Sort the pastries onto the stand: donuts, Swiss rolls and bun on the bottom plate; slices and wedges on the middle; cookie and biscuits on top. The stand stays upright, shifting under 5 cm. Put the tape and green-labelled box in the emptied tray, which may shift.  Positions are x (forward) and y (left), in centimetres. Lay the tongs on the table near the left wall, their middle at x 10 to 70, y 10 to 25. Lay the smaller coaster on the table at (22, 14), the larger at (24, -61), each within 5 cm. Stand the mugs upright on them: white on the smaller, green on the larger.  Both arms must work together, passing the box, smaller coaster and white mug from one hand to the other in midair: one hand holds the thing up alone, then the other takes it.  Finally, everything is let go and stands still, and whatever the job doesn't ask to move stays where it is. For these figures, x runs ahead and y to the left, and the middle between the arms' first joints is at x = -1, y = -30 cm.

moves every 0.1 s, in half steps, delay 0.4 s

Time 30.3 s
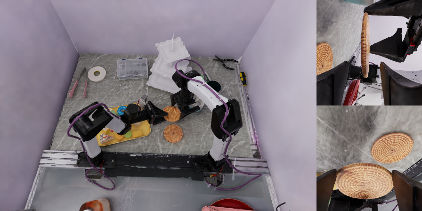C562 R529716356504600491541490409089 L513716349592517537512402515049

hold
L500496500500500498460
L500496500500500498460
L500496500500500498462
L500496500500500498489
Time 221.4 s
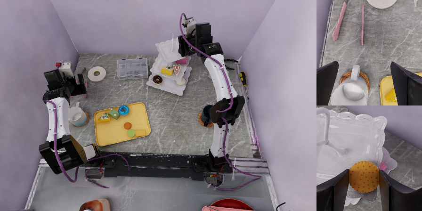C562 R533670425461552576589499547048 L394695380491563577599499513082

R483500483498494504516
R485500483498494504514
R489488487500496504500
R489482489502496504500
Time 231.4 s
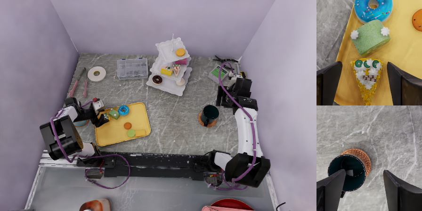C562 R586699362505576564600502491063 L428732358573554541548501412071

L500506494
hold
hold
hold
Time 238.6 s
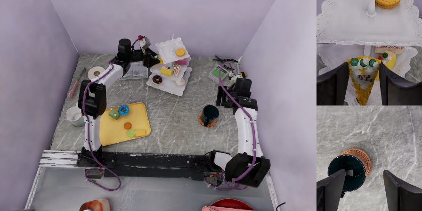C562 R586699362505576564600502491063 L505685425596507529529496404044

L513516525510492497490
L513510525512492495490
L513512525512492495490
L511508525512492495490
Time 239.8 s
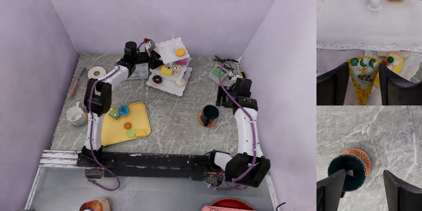C562 R586699362505576564600502491063 L510693427596508528529495404044

L505500518510492497516
L505498512508494498514
L502494506506496498500
L500496502
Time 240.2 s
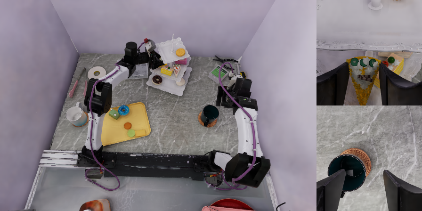C562 R586699362505576564600502491063 L510693428595508530530496405045

hold
L498506498
L498508498
L498508496
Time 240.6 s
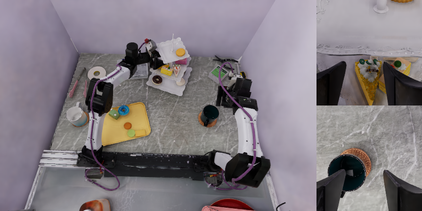C562 R586699362505576564600502491063 L511692429594505533533500405058

L498508498
L498508498
L498508498
L498508498
L498508498
L498508498
L498508496
L498506496
L500504498
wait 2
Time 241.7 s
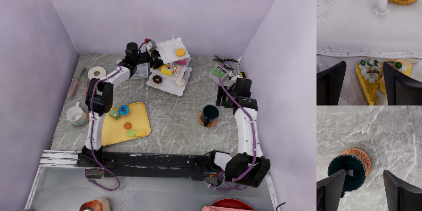C562 R586699362505576564600502491063 L511693430594505533533500406058

hold
L500496500
L500496500
L500496500
L500494500
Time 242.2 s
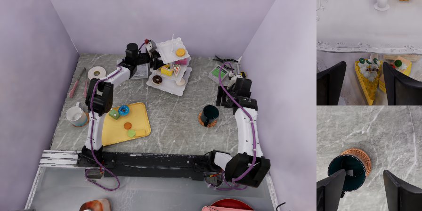C562 R586699362505576564600502491063 L511694429594506533533499406058

L500494500
L498492498500502502500
L494488496
L486470493
L481448487
L463432480508504498500
L446416475512506495500
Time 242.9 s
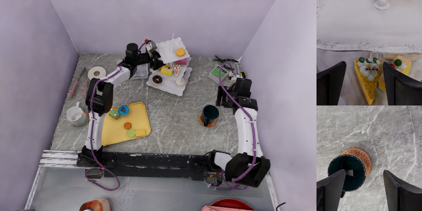C562 R586699362505576564600502491063 L511695429594507533533497406058

L422414468514504497500
L408426465512500499500
L428446468510500499500
L430464466506494504500
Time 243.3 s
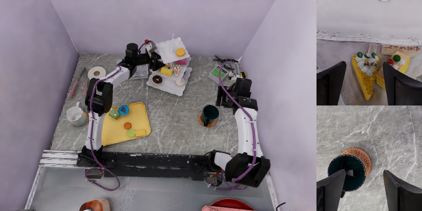C562 R586699362505576564600502491063 L508694428594509532533494406058

L432474462502488506500
L427480458500486508500
L421472454501480510508
L419470453503476510508
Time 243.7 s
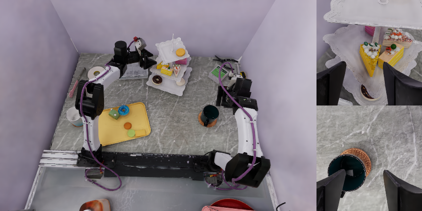C562 R586699362505576564600502491063 L495688425593508536536496407058

L419480445501472512505
L437484456501478510500
L439494457501478512505
L437504456499478512505
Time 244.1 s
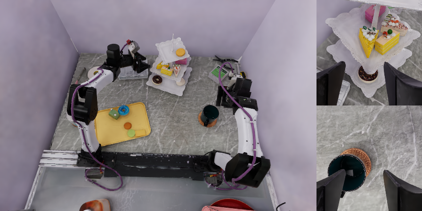C562 R586699362505576564600502491063 L485688418590514542543492410066

L429520442495476514500
L439510453499480512500
L441506453501480512505
L443514449501480514505
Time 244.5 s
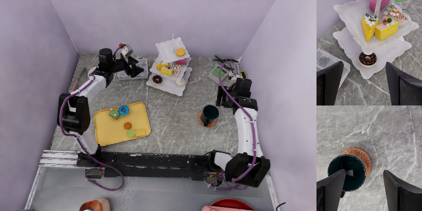C562 R586699362505576564600502491063 L476688410584520550553492415070

L436530438497480514500
L447520451499482512500
L447520455499484512505
L449528453499484514505
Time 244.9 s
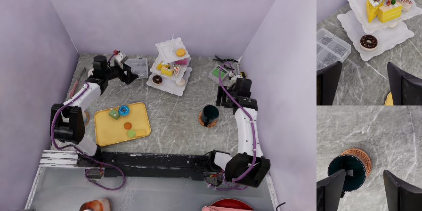C562 R586699362505576564600502491063 L468691401578526557561491421074

L442544439495482516500
L453534451497484514500
L455532453499484514500
L453538453499484514500
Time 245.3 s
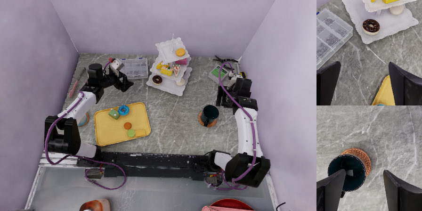C562 R586699362505576564600502491063 L461696393571532562568492427078

L446552441495482514500
L455540453495486512500
L457540456497486512500
L459546454497488514500
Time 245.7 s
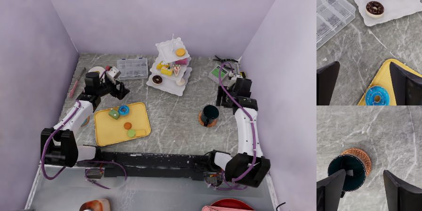C562 R586699362505576564600502491063 L455702384564538566574493433079

L455562443493486516500
L461548454495488514500
L466540462497490512500
L470538466497490510500
